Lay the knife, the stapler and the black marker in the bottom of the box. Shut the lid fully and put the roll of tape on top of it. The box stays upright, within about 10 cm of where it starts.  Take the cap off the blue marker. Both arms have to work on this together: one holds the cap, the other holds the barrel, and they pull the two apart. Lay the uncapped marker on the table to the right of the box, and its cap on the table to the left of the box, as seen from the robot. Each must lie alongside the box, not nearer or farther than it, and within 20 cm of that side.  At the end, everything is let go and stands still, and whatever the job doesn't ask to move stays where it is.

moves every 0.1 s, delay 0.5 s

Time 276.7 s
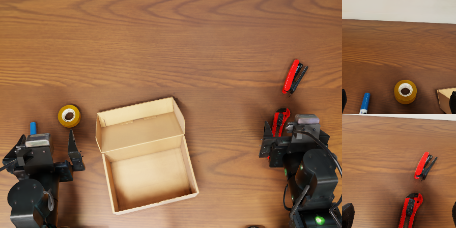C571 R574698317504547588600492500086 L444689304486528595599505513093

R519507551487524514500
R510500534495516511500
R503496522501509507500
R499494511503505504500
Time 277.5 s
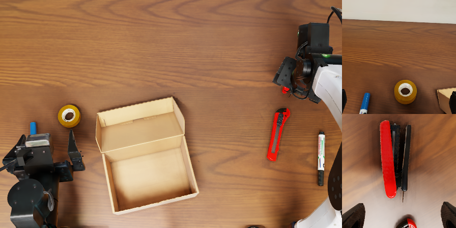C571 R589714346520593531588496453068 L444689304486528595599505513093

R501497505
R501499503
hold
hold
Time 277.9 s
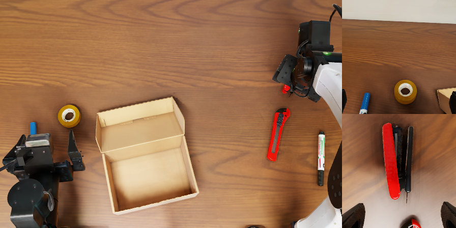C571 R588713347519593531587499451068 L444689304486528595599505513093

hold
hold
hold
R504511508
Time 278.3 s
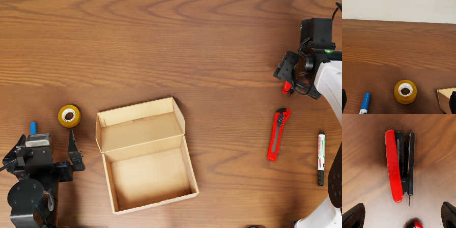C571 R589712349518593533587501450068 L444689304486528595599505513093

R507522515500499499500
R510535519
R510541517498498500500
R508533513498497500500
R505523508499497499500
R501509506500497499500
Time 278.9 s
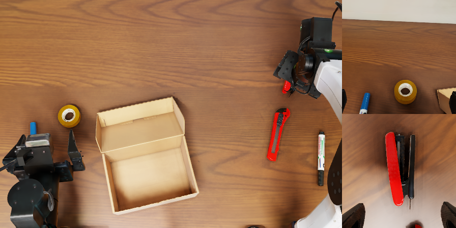C571 R589714351518592534586501449068 L444689304486528595599505513093

R499502504501497499500
R499500502501497499495
R499500501500497499495
R499500500500497499490
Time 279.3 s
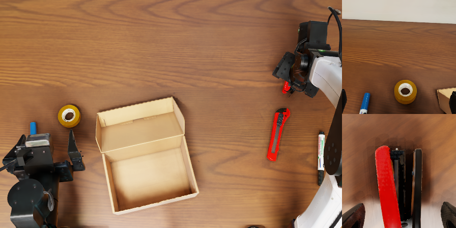C571 R593726356518593532586501448068 L444689304486528595599505513093

R499500500500497499490
R499501499500498500490
R499501499499499500490
R499501498499499500490
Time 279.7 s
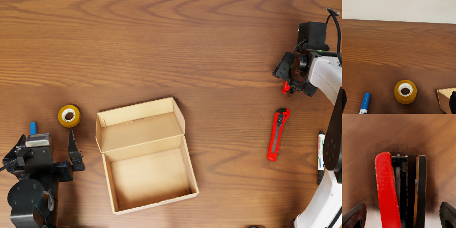C571 R593728357518593532586501449066 L444689304486528595599505513093

R500501498499500500490
R500501498499500500490
R500501498500500500490
R500501498500500500490
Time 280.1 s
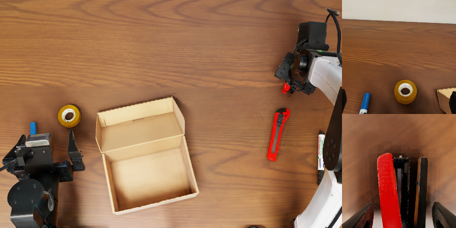C571 R593728357518593533587501450050 L444689304486528595599505513093

R500501498499500500490
R500501498499500500490
R500501499500500500495
R499501499500500500495
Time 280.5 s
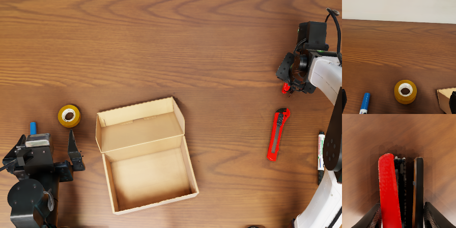C571 R593728357518593533587501451035 L444689304486528595599505513093

R500501498499500500495
R500501498499500500505
hold
hold
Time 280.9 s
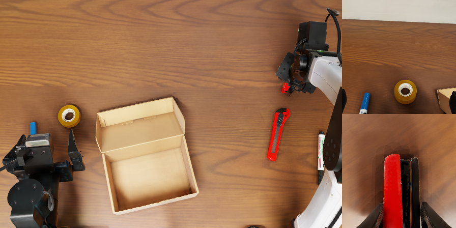C571 R593728357518593533587501451031 L444689304486528595599505513093

R497484497
R495468495
R482449489502489500500
R470432489506477500500
R454426485509464501500
R444434476507456501500
R439450467504453501500
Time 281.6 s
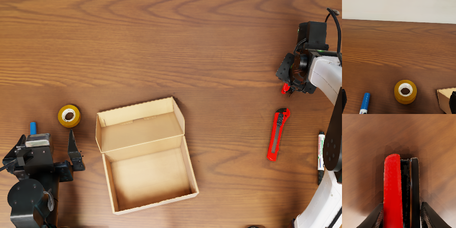C571 R593728355518594530587499451031 L444689304486528595599505513093

R437459463502452501500
R434466461503451501500
R432469460504451501500
R431477457504451502500
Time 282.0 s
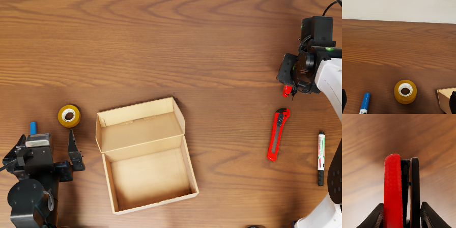C571 R584710348510594533596500471031 L444689304486528595599505513093

R431483455503451502500
R432489453503452502500
R432492453502452502500
R433493452502453503500
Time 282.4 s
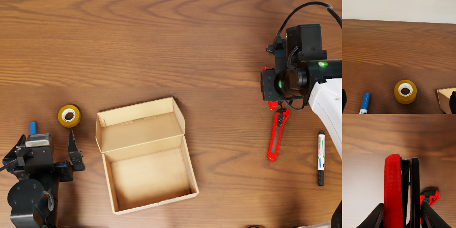C571 R567700337495594534599501512031 L444689304486528595599505513093

R434494451502453503500
R435494450502454503500
R435494449501454503500
R435494451501454504500
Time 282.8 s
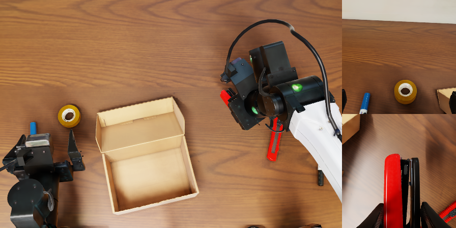C571 R542695320477594526576501565031 L444689304486528595599505513093

R433493455501455504500
R441491463501461505500
R449490469501467505500
R468490482501479505500
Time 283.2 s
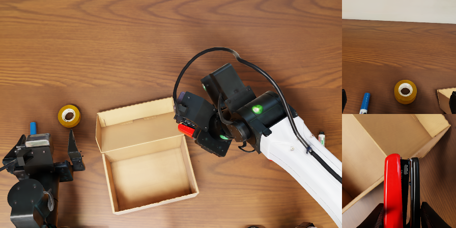C571 R521695303467594511535502593031 L444689304486528595599505513093

R480489491501488505500
R489489497501495504500
R490489498500497504500
R490490498500497504500
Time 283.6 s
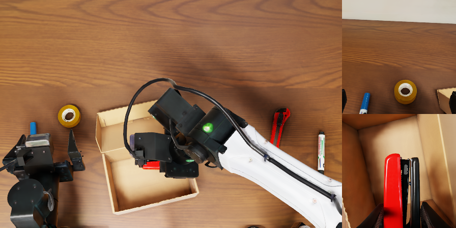C571 R502697288466594494491504600031 L444689304486528595599505513093

R490490498500497504500
R492492498500498503500
R495496498
R498498499
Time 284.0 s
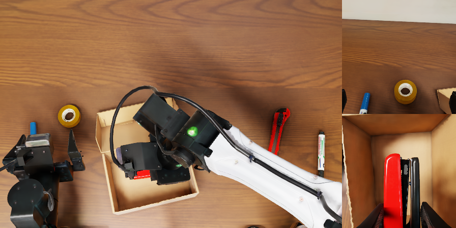C571 R498696285466594490479503598031 L444689304486528595599505513093

hold
hold
hold
R498513507510500502500
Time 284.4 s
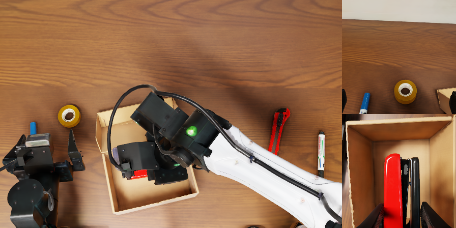C571 R497694285464593490477502597031 L444689304486528595599505513093

R495526513519500505500
R500548517531500505500
R508559520538501503500
R514562517529503499500
R520563513516504493500
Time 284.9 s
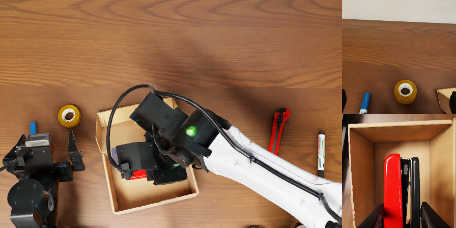C571 R495694285462592490476501597031 L444689304486528595599505513093

R519551510507505492500
R518541505503504493500
R515522504503503495500
R512511504503503497500
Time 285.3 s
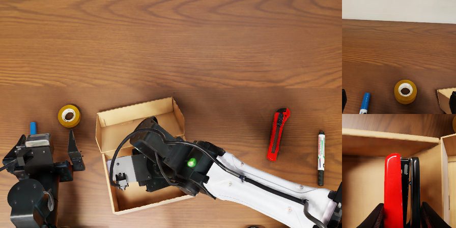C571 R488708290448584516476468591031 L444689304486528595599505513093

R512508503503503497500
R512508503503503497500
R512508503502503497500
R512508503502503497500
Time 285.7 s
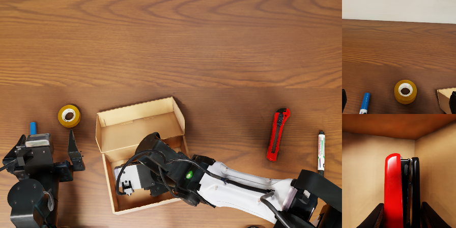C571 R490722292451584523476462589031 L444689304486528595599505513093

R510506502502502497517
R506503503502502498517
R503500503501501499510
R502500501
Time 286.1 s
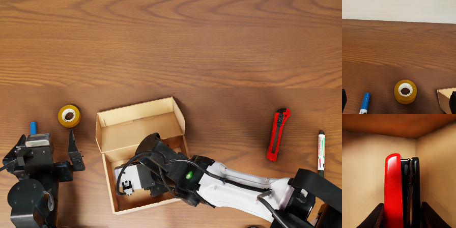C571 R490723292451584523476461589031 L444689304486528595599505513093

hold
hold
hold
hold
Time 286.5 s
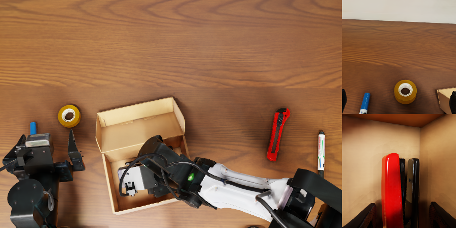C571 R493725292454585526476460589047 L444689304486528595599505513093

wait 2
R503495499
R505489498
R506471497
R505454498
R498437494488501501500
R488426491474501499500
R493425496470509504500
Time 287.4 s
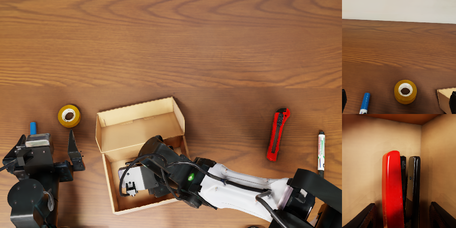C571 R493725292455585526476461589047 L444689304486528595599505513093

R503433498471518508500
R528461504480532508500
R540474513490543510500
R552484517496551508500
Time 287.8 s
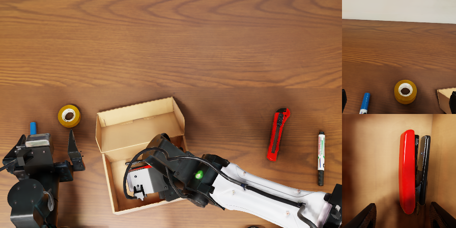C571 R501715287466593516472474592047 L444689304486528595599505513093

R559494518497555506500
R561503522498557503500
R564507524499558502500
R565512525499559502500
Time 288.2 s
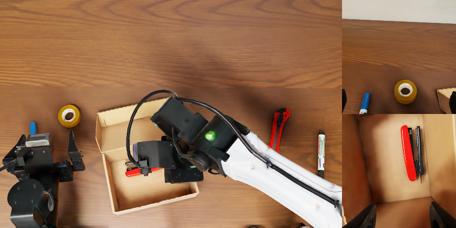C571 R508698289467595500494498600047 L444689304486528595599505513093

R566514525500559502500
R565518524500558501500
R565520523500558501500
R566523522501558501505
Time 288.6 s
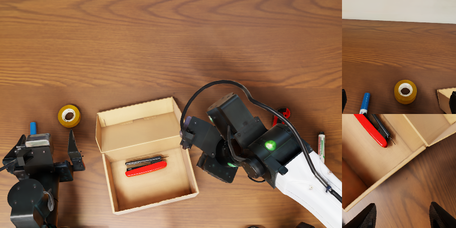C571 R526696294466593515540500591047 L444689304486528595599505513093

R566524521501558500505
R557522516499551500500
R548520512499543500500
R530511508500528500500
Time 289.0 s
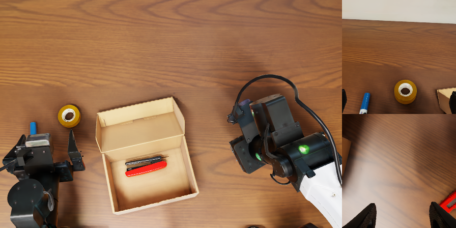C571 R550702303482593532589501546047 L444689304486528595599505513093

R516505504500517500500
R507501502501509500500
R504500503501506500500
R504500502501504500500
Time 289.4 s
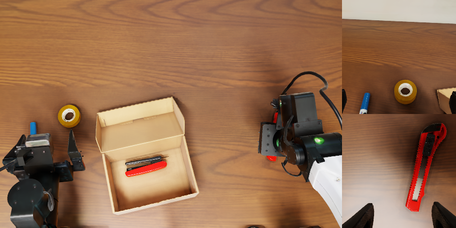C571 R570709310502593537600501492051 L444689304486528595599505513093

R504500503501504500500
R503500502
R502500501
hold
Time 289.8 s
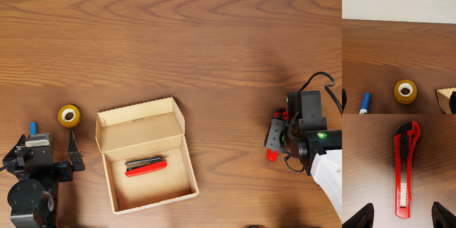C571 R575711311508593536597501476051 L444689304486528595599505513093

hold
hold
hold
R501513506
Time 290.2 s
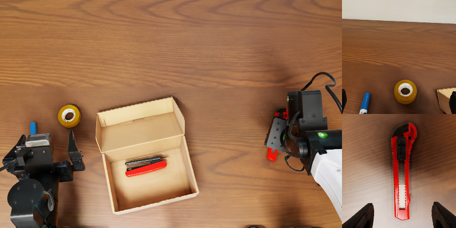C571 R576712311509593536596501473051 L444689304486528595599505513093

R502525512
R503540511
R504545509496498499500
R503536505497497499500
R502526501497497500500
R500513499498497500500
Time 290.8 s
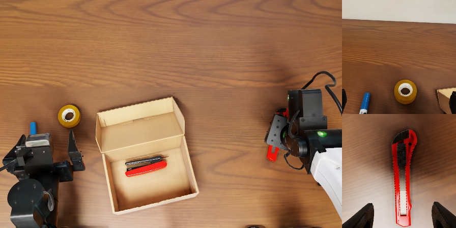C571 R576712313509592538596502472051 L444689304486528595599505513093

R499507498498497500500
R497503497498496500495
R497502498499497500495
R497502498499497500490
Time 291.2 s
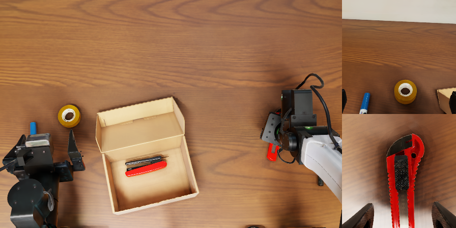C571 R578726319510592538595502470051 L444689304486528595599505513093

R497502498499497500490
R498502498499497500490
R498502498499498501490
R498501499499498501490
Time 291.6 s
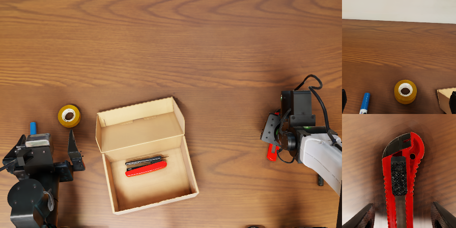C571 R578728319511592537595501470050 L444689304486528595599505513093

R498500500500499501490
R498500500500500501490
R499500500500500501495
R499500500500500501495
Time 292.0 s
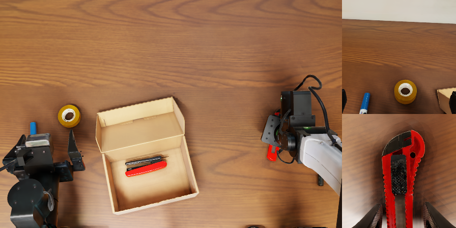C571 R578728319511592537596500471034 L444689304486528595599505513093

R499500500500500501495
R499500500500500501505
hold
hold
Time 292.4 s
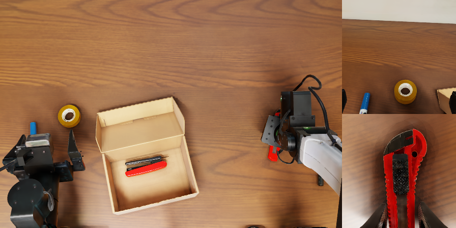C571 R578728319511593536596500472027 L444689304486528595599505513093

R496484499
R493468498
R477450496502486501500
R462438502507473501500
R447437502509459501500
R440444497509452501500
R437451491507449501500
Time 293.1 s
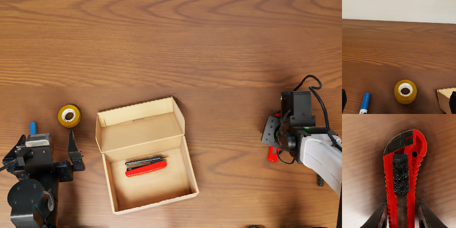C571 R578728316510594533596499472027 L444689304486528595599505513093

R435454488506447501500
R432456487507447501500
R430459485507446502500
R429465482506447503500
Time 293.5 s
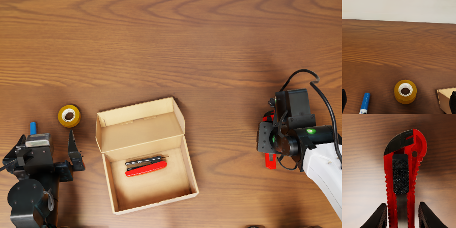C571 R568715311501595532600501493027 L444689304486528595599505513093

R429470480505447503500
R428479477504447502500
R428484475504447502500
R428487475503447502500
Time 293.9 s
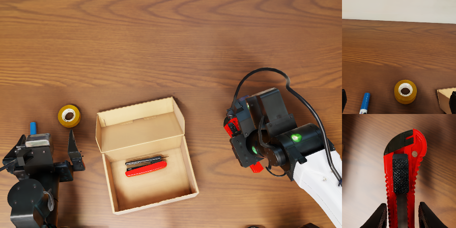C571 R545703303480594526585503553027 L444689304486528595599505513093

R429489474503447503500
R438489478503454504500
R448489480503461504500
R467488488503475504500
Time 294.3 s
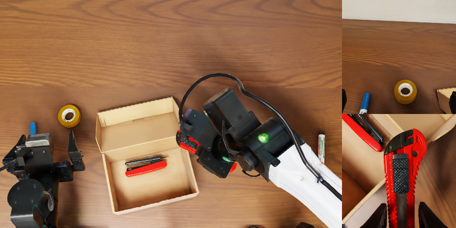C571 R525697296468594514549504587027 L444689304486528595599505513093

R481489495503485504500
R491489499502493503500
R493489500502496502500
R493490500502497502500
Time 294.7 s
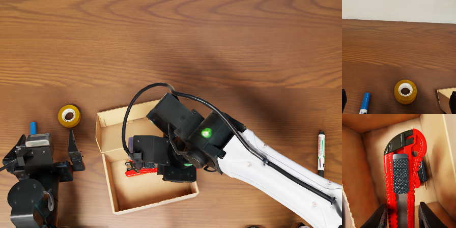C571 R501697286465593493493505600027 L444689304486528595599505513093

R493491500502498502500
R494493500
R497496499
R499498500
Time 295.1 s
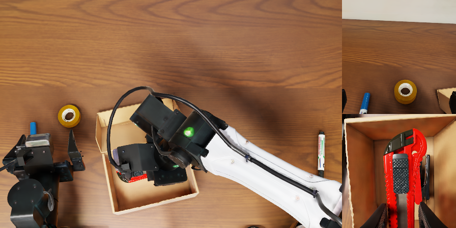C571 R497697284465593488478504597027 L444689304486528595599505513093

hold
hold
hold
R502511493489500497500
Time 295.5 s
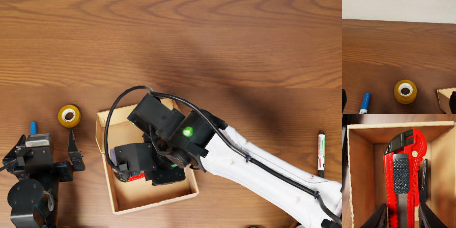C571 R495695284464593489476502597027 L444689304486528595599505513093

R504524485479500495500
R505541478465500492500
R507550475456501491500
R504555481466502496500
R499555486480502502500
R500540489491501504500
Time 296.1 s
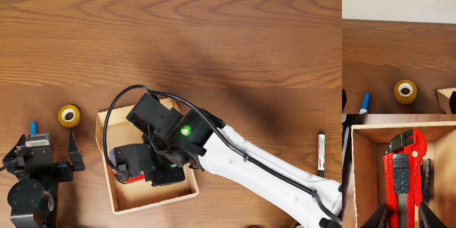C571 R495696283466593484475508596027 L444689304486528595599505513093

R506531490493501501500
R507518492495501499500
R507511494496501499500
R507507495496501499500
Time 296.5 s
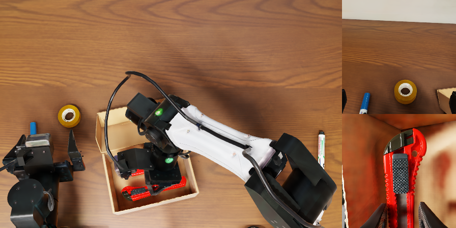C571 R497714276477584451479545587027 L444689304486528595599505513093

R508507495497501499500
R507507495497501499500
R508507496497501499500
R506505497497501499514
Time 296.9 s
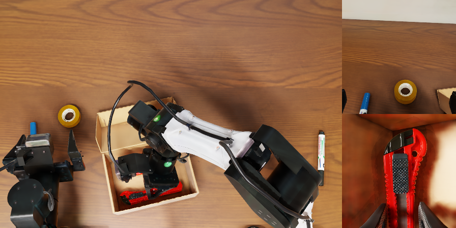C571 R496722275474581448478548585027 L444689304486528595599505513093

R504504499498501500511
R502502500499501500505
R502502499
hold
hold
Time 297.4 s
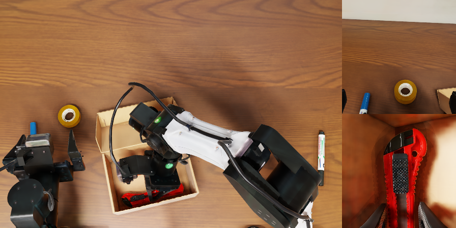C571 R497723274475580446478549584029 L444689304486528595599505513093

hold
hold
hold
hold
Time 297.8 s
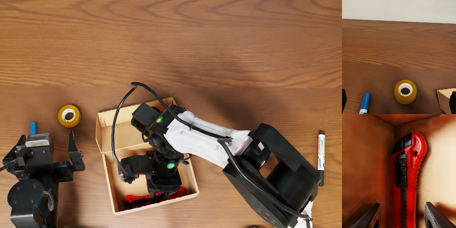C571 R497723274474580445478550584038 L444689304486528595599505513093

R501496503
R503491505
R502477510502500501500
R502464514504500502500
R496441517510500506500
R492421519517500511500
R506418521521507511500
R524424521520514509500
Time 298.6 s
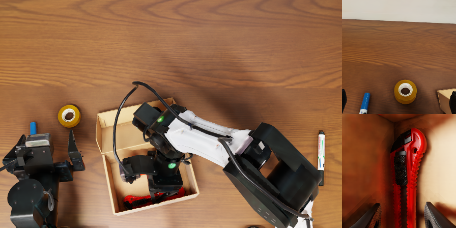C571 R499723274475579444480552583038 L444689304486528595599505513093

R550450519516527502500
R568475515512536498500
R577490513509542495500
R576492515510544494500
